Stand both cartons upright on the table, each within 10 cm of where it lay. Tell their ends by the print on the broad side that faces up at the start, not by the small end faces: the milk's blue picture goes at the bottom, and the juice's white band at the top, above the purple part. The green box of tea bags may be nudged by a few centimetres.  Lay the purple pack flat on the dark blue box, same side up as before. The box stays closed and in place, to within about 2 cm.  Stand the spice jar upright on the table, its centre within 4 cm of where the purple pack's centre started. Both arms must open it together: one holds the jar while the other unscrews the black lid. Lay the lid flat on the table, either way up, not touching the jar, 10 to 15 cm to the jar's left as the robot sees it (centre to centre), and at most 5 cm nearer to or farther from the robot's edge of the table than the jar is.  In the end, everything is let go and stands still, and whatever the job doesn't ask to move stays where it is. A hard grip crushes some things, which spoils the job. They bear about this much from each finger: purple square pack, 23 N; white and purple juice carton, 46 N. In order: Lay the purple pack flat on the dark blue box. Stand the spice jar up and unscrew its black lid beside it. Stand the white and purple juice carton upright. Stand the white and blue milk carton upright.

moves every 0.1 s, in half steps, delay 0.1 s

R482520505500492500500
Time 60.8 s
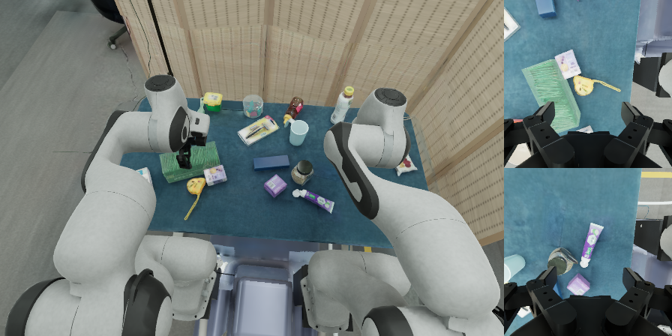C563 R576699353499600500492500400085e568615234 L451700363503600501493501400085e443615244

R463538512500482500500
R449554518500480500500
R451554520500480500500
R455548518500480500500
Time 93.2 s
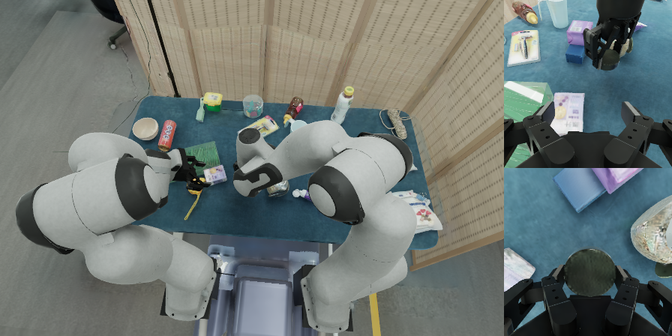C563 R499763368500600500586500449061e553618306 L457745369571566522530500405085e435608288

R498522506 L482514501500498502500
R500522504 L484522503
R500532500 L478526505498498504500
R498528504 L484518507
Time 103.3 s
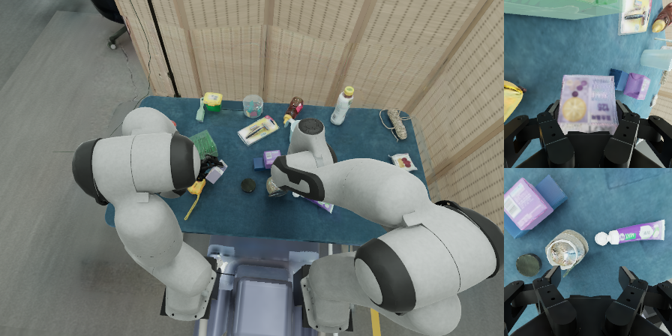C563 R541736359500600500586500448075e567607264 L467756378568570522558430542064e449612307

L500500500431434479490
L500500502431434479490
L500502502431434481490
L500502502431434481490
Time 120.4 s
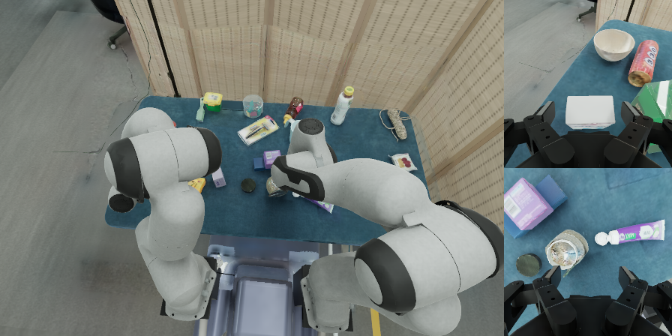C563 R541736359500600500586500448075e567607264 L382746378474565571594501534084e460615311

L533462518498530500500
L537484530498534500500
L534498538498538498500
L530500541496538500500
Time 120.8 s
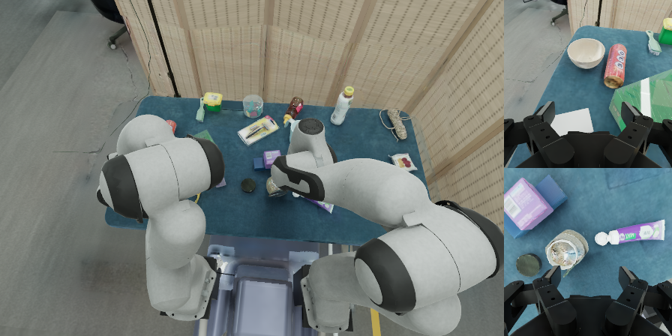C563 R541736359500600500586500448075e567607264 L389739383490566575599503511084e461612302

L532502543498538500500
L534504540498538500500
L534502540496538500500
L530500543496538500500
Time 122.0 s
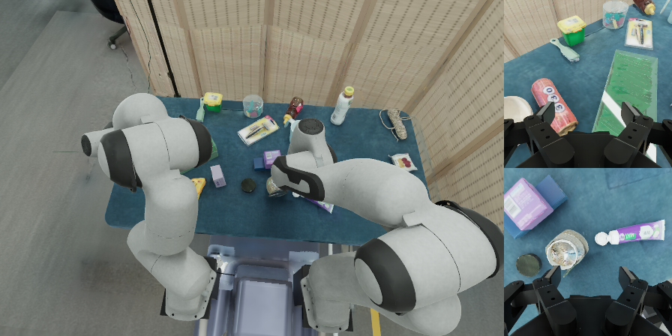C563 R541736359500600500586500448075e567607264 L412739410547570554572504431084e455619320

L530500543496538500500
L528500543496538502500
L530500543498538502500e490532541
L530498545498538502500e488532539
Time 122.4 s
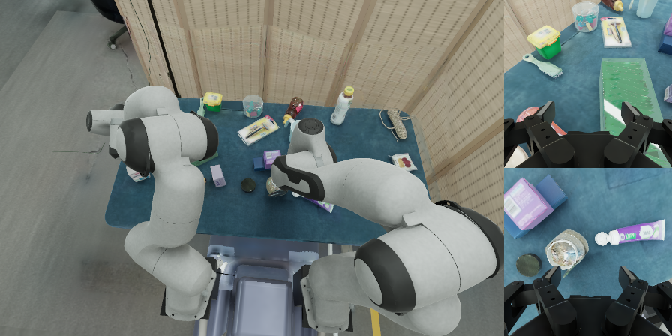C563 R541736359500600500586500448075e567607264 L420740419560571537550504413084e456627330

L526498543498538502500
L526500541496538502500
L528512539496538502500
L522518535496538502500
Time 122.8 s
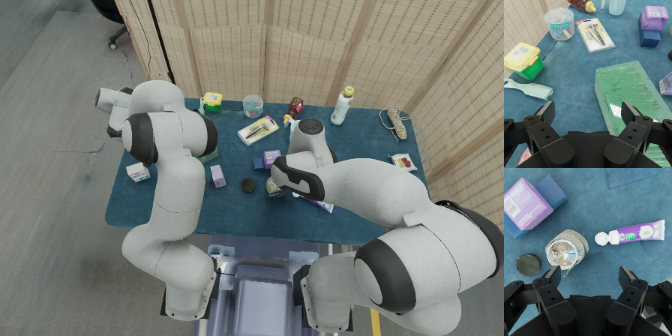C563 R541736359500600500586500448075e567607264 L427741428567572518523503403084e455635339

L513530529498538502500
L511534525498536502500
L505524516498522502500
L503516512498518502500
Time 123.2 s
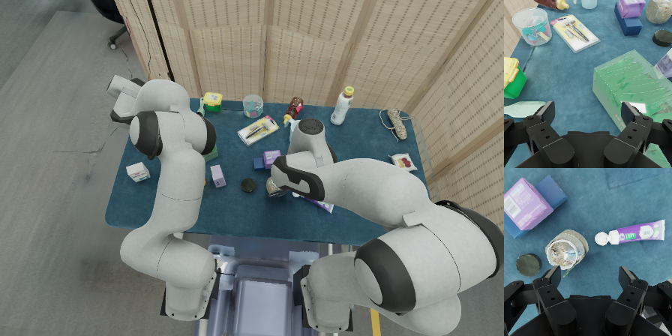C563 R541736359500600500586500448075e567607264 L431748433569573499497502400084e452647348

L502512510500518502500
L505518512498518502500
L503520512498514502500
L498506506498510502500
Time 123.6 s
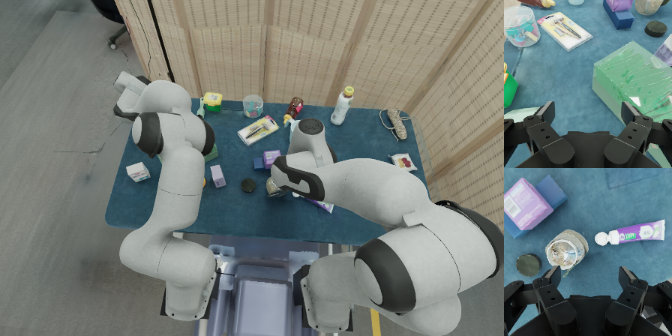C563 R541736359500600500586500448075e567607264 L433752435568573490485501401084e450653352

L498502506500508502500
L500506506500510502500e488506503
L502512506500510502500
L498510510500510504500
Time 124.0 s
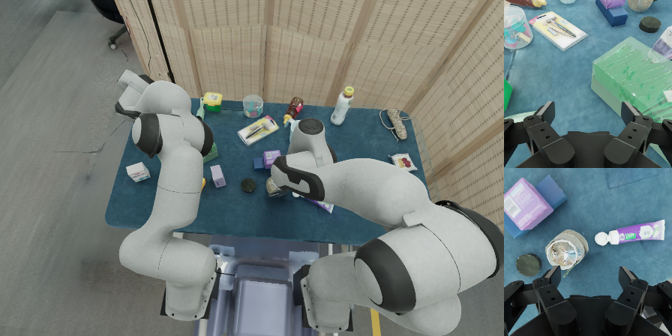C563 R541736359500600500586500448075e567607264 L434754436567573486478501402084e449656353

L496506506500508504500
hold
L496498502
L494496502
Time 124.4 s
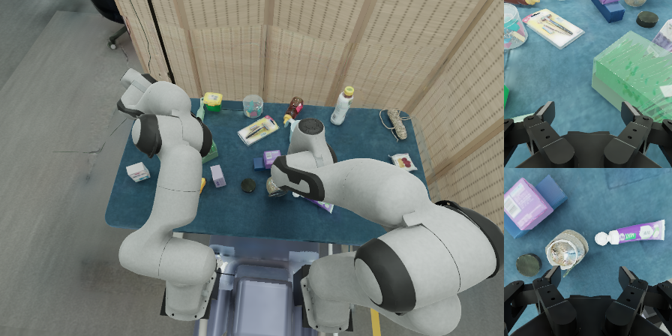C563 R541736359500600500586500448075e567607264 L434755437566573483474500403084e448659354

L498496502
L498496502
L498496500
L498496500
hold
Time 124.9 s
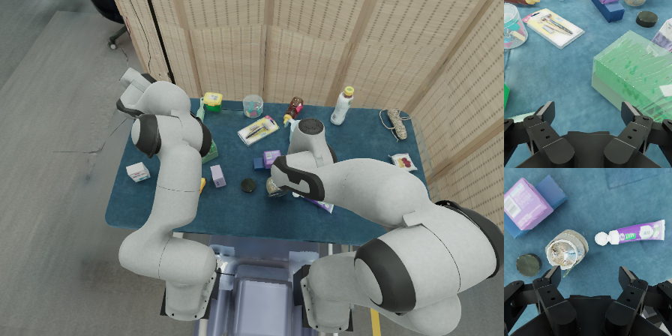C563 R541736359500600500586500448075e567607264 L434755437565574483474500403084e447658354

hold
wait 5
R512496495502500504500 L500518498
R525490489502500508500 L502538496
R541484478501500514500 L504556494
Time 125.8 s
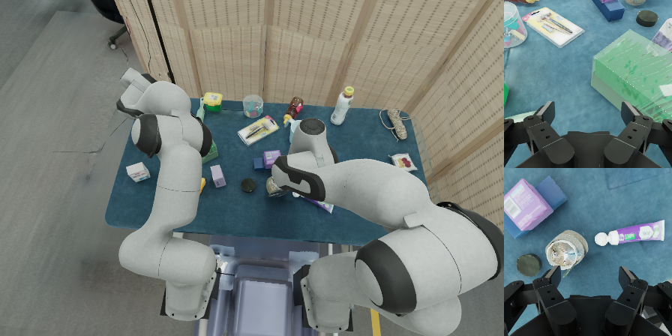C563 R543735359499600501586501448075e568608262 L434757436565574482474500403084e448659354

R547482474501500518500 L508560496
R549480472501500520500 L508546492
R551478470501500520500 L507534488
R551478470501500520500 L509518482
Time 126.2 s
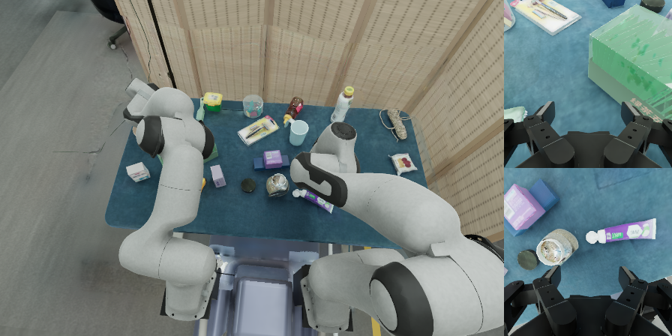C563 R553731354487599502585513448075e572609251 L435768434565574482474500403084e449662356

R553478473501500520500 L513508479
R551480474501498518500 L513498477
R549480474501498518500 L513498477
R539482478501500516500 L511500477
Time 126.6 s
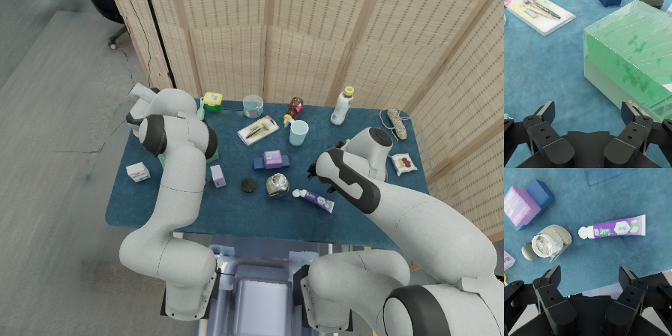C563 R564727348473596503582525448075e576612241 L437769430565574482474500403084e452660354

R533488480501500512500 L511502477e504478490
R516496491 L509500482e502480492
R504500496 L507498486
L498478500
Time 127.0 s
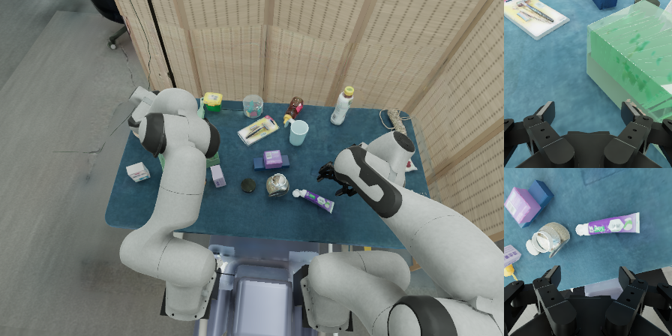C563 R569724346466594504580531449075e577614236 L439769426565574483474500403084e453656353

L492458510
L493432514
L494428510
L496446506
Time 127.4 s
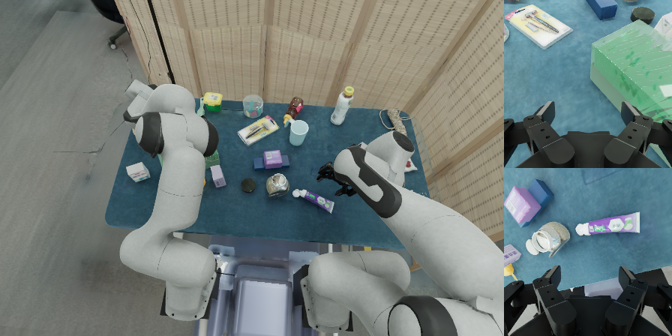C563 R569724346466594504580530449075e577614236 L438759427565574483474501403084e453652351

L498452502
L500454502
L500452502
L498462500e487478489
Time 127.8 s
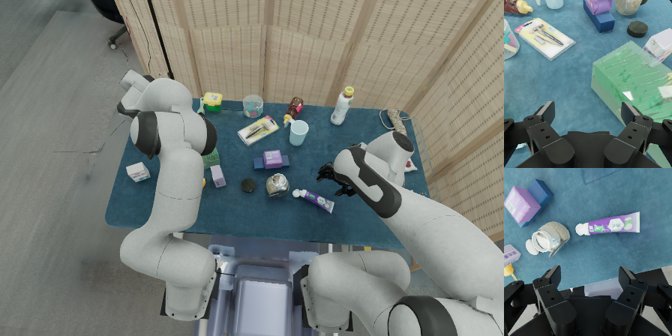C563 R569724345467594503580530449075e577614236 L438748428565574483474500403084e452647348

L498482498e488488493
L500484500
Re488498501 L500484502
Re488498501 L502482502
